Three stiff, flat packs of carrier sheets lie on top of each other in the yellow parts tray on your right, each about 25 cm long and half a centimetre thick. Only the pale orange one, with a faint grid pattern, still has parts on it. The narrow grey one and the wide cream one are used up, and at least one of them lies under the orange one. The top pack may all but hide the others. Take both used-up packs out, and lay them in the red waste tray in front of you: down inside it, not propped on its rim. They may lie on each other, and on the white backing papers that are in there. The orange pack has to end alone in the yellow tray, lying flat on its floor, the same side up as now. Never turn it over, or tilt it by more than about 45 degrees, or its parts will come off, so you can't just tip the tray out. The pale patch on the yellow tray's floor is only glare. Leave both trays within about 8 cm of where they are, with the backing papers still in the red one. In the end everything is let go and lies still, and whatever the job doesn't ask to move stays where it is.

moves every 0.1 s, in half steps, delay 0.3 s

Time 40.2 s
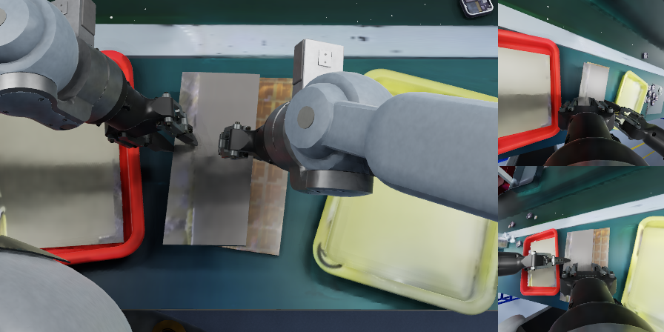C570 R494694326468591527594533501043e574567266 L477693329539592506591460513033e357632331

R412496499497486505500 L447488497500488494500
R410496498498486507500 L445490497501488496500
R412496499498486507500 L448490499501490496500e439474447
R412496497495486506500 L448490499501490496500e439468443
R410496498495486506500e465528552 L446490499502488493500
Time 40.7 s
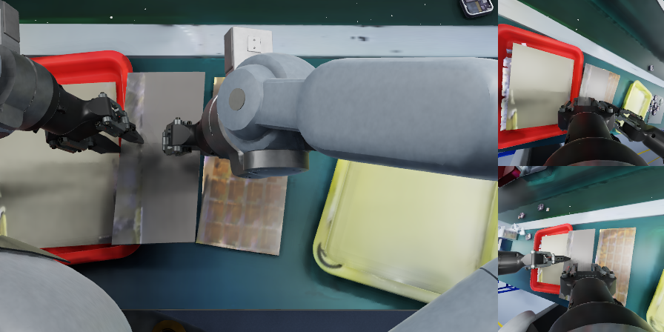C570 R478694328464591522593535509044e568569279 L461694330539592511589460523033e341624322

R412496497498486507500e470532546 L448490499502488493500
R409496496496486507500 L447492497501490496500
R409496496495486506500 L446492499501490496500
R412496497497486505500 L448490501501490496500
R413496495495486506500e467542537 L448492499501490496500
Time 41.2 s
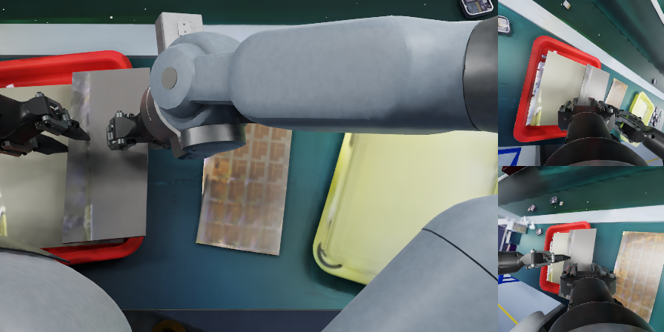C570 R459695329461591515591536519044e558574292 L441694331538591516585459534033e325607307

R413496496495488506500e472552533 L449492498503490495500
R438494495498492507500 L475494495501494498500
R458504492498494507500 L496504493
R462514492497496505500 L500514494501500496500
R468524491497496505500e500556506 L500524494
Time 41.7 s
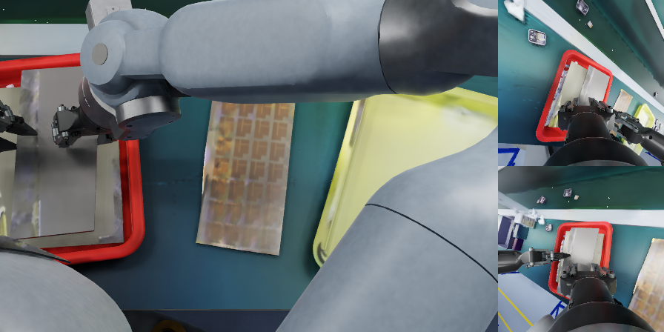C570 R445695330460591510589537525044e551581300 L427694332536591520581459541033e319592298

R478524490499498504500e510562497 L507526496
R482514489498500507500 L513516496
R483510492497498505500 L510512499
R486512494 L510514499
R485514492e503530497 L509514495
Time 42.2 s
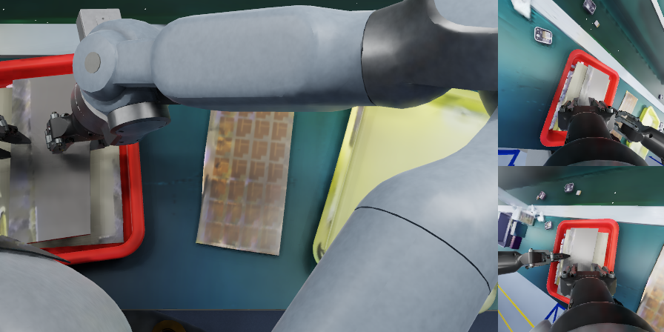C570 R443702330459591509589538526044e550589301 L425700331536591520581459542033e319591298

R489508491e507528494 L507510496
R491504492 L505506496
R494504495 L503506497
R496500495 L499504496
R503498495 L495500497
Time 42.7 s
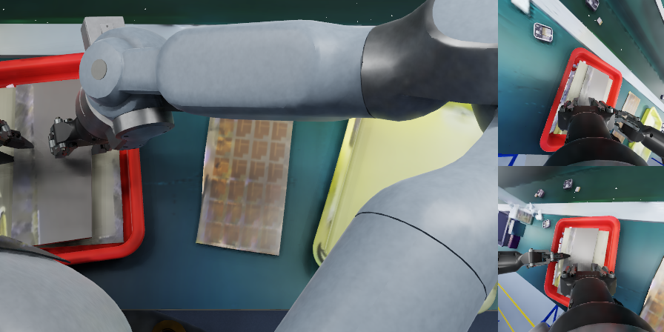C570 R443704330458590509589538527044e551593301 L425703331537591521581458541033e319592299

R503498495 L495498497
L496500495
L498502494
L501502496
hold
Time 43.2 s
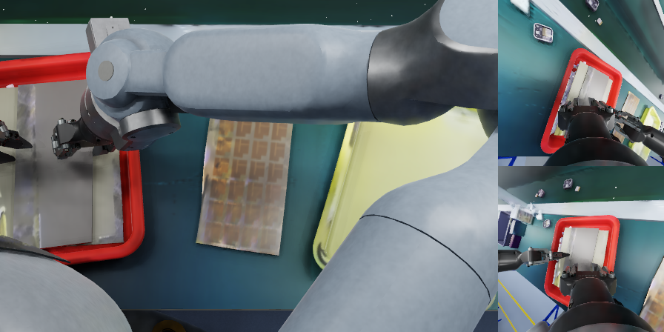C570 R444704330457590508588539527043e553593300 L425703331538590521581457541032e319590298

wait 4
R504480501 L496480499
R509460502 L491460498
R528448504504506501500 L518446505502506499500
R547450503504510501500 L547448503499510498500
R562470498504512499500 L568464505501514498500
R566486499505512496500 L573482508504516499500
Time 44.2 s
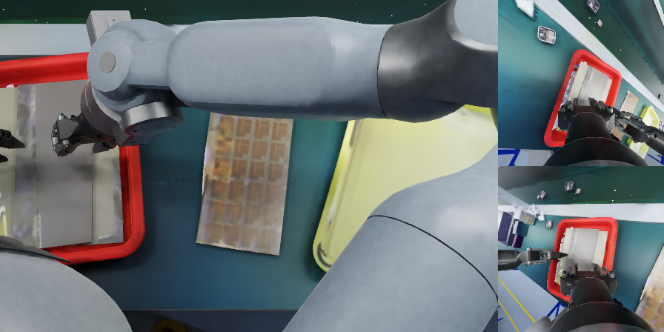C570 R446698330457590510588539526043e556590297 L424698330537591519581458541032e319590298

R567496495503512497500 L571490508501516498500
R566496497504512499500 L566492512501516498500
R571496500504512499500 L569492513502516499500
R566496499504512499500 L567494509502514499500e542590538
R566498499503512497500 L568494511504514499500e548588534
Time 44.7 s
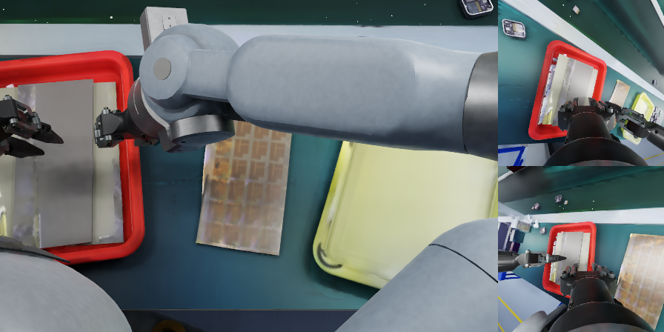C570 R465694330461590518591537517043e568584283 L443693330540591512586458528032e325608307

R568500497503514497500 L567500507502514499500
R566500499503514497500 L565498508499514498500
R568500499504512499500 L565498510500514500500
R571500500506512498500 L567502509502516499500
R568504499503512497500 L567500509502516499500
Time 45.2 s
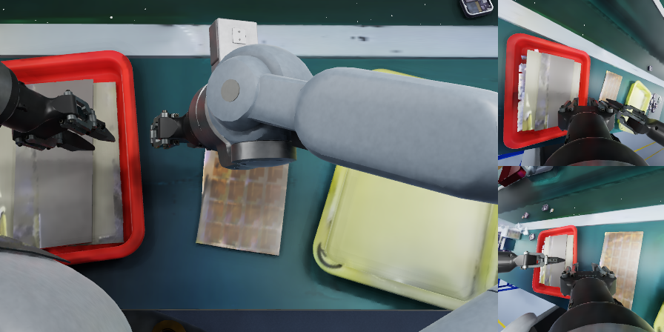C570 R483694330465590525594534508043e577583268 L460693330542590507589457515032e338627317

R566504497503512497500 L562504511501514502500e566544533
R569504500503514497500 L565504510502514499500e568538532
R565504500503512497500 L560504512502512499500
R537502499502506499500 L534502511500508500500
R531502499502506499500 L530502510500506500500
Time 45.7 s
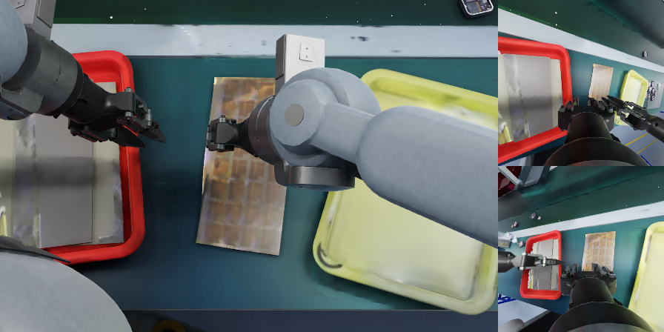C570 R501695330470590532595532498043e582583255 L477693331543590501590457502032e353638325

R534502501501506498500 L531504507500506500500
R534502501501506498500 L533502505502508499500
R528502502502506499500 L523502508e521488523
R523502501 L519500507501504502500e518484524
R520502503501504498500 L514500506
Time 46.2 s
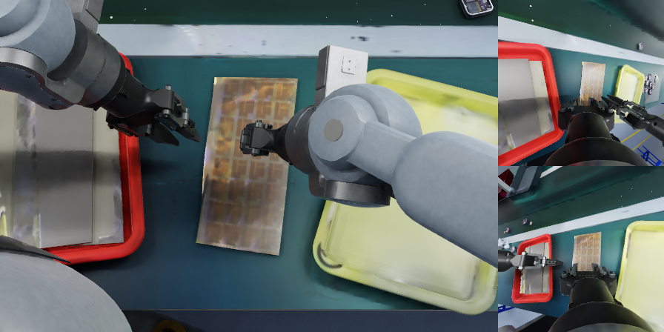C570 R509695329473590535595531494043e584583247 L485694331543590498590457496032e362640330

R518502503 L512500505500502500500
R513502502 L511502503
R513502500500502500500 L512500505502502499500
R515500502 L512500505502504499500e510486514
R515500502500504500500 L510500505e506484515
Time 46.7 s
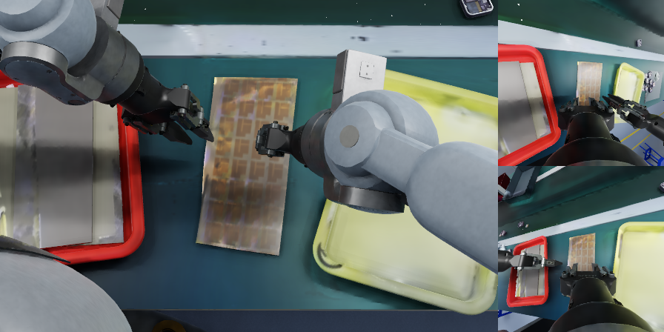C570 R513695329474590536595530493043e585583244 L489694331543590497590457494032e366639333

R509500503 L504500507
R505502503 L501500504
R503500503
hold
hold
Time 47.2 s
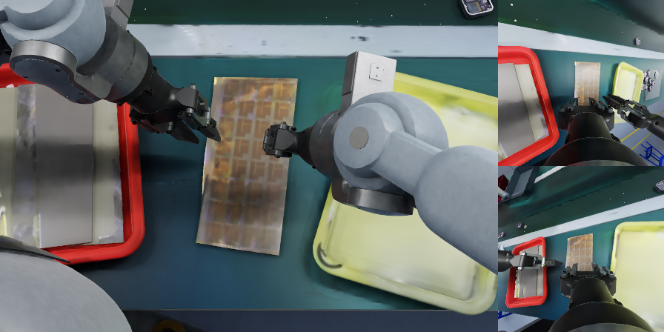C570 R515695329475590536595530491043e585584244 L490694332543590497590457492032e368639334

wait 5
R497528503500502500500 L501530504500504500500
R492556507500506500500 L501558510500508500500
R493550496 L495552506
R498540492 L496540501
R501540498 L502538499
R501536496 L499536496
R501524496 L499522496
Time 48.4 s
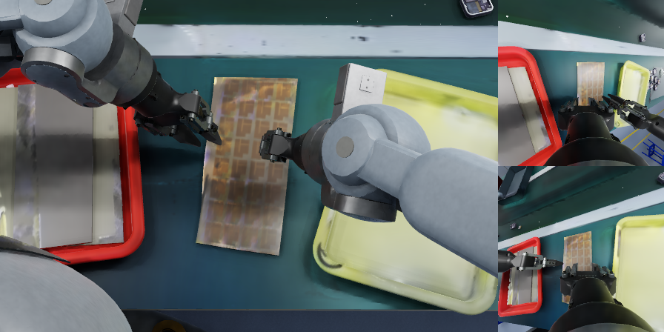C570 R514703331476590538595530488043e584586248 L491703334543590496590457489032e367640333

R498512499 L499512498
R497510497 L501508498
R493506498 L505506496
R489504497 L511504495
R487502498 L512502497
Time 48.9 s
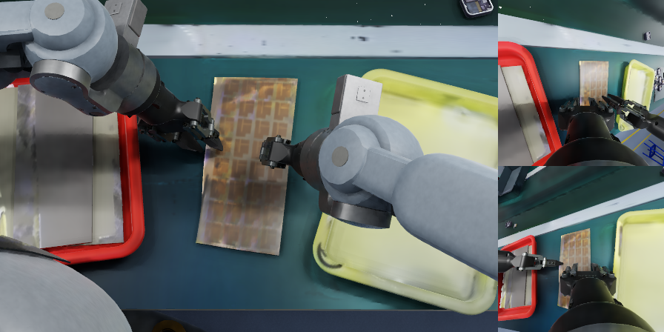C570 R514709330476590537595530488043e584588251 L491708334543590496590457489032e368641332

R483500499 L512502497
R483498499 L510500499
R478496496 L514496498
R477490494 L512490497
R477484494 L511484495
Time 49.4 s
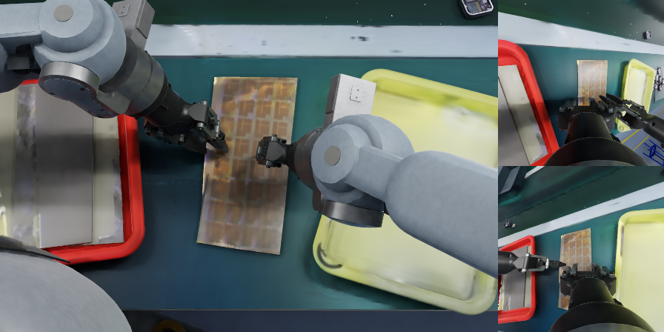C570 R513709331478590537595529487043e583588252 L493708333542591496590458489032e370642333

R475462495 L511462495
R478444496 L515440495
R479432498 L518422497
R476428497 L517418495
R476454497 L517444495
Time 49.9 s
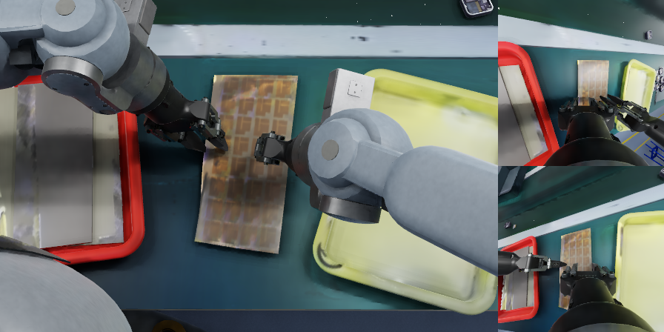C570 R513704331479590537595528486043e584587251 L493703333540591496591459490032e371641334

R477480494 L517472495
R476494490 L516488491
R476496490 L514488492
R476496490 L514488492
R476496490 L514488492
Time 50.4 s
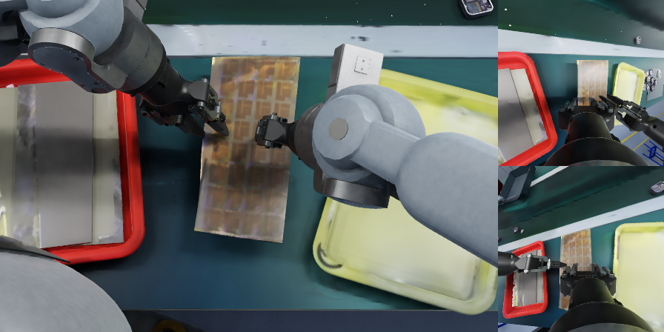C570 R513695332479590538595528486044e584583245 L493695334540591496591459490033e374638337

R476496490 L514488492
R476496490 L515488494
R476496490 L515488494
R476496490 L515488494
R476496490 L515488494
R477496492 L515488494
R476496490 L515488494
R502494485499498504500 L540486488499504496500
R527492479497500505500 L566484485498506494500
R544492479495502506500 L584484481500508494500
R546490480495502506500 L585486485500508494500
R535492483497502505500 L573486487500506494500
R533492484498502507500 L571488487500506494500
R540492482496500507500 L580488482499508496500
R535494483495502506500 L573486485499506496500e564492512
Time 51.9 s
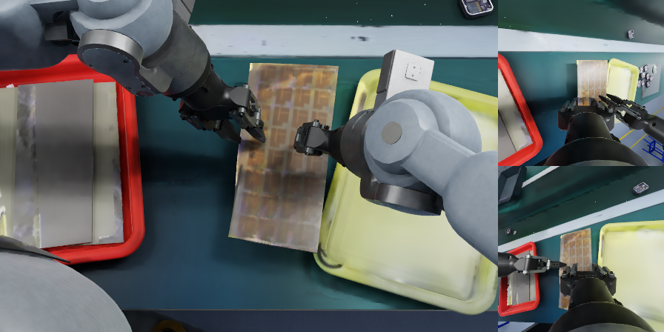C570 R529694328481591536594527482044e586583233 L509694331541591494590458485033e389640340

R535494485495502506500e498490471 L573488487500506494500
R540494482496502507500e497488470 L579490485500508494500
R537496485498502507500 L574488482498508494500
R536496487497502505500 L575488484498506494500
R544496485495502506500 L580490482498506494500
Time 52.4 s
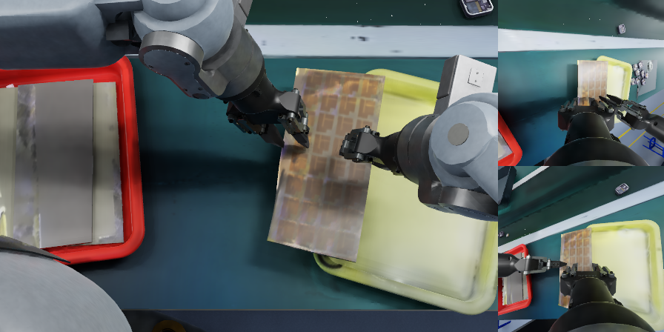C570 R543694324481592533594527478044e585583224 L523693328541591492589458481033e402639341

R536496487498502507500 L574490482500506494500
R536498487498502507500 L572492483498506494500
R541500484496502507500e496480493 L580492481498508494500e567482495
R536498487498504507500e497468505 L573492480498508494500e559480495
R533496490497502505500 L568490482498506494500
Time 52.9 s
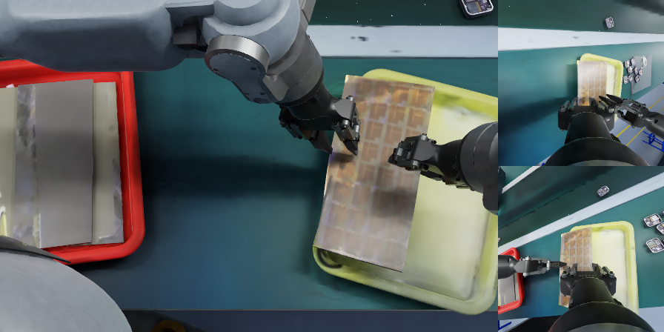C570 R559695320481593531592527473044e585581218 L540694326542590489587457477033e418638340

R533496490497502505500 L570492481498506494500
R523508493498502507500 L557502481498506494500
R506518498500500506500e499470532 L539512484
R491538498e498468551 L521532487
R486550496 L514546485
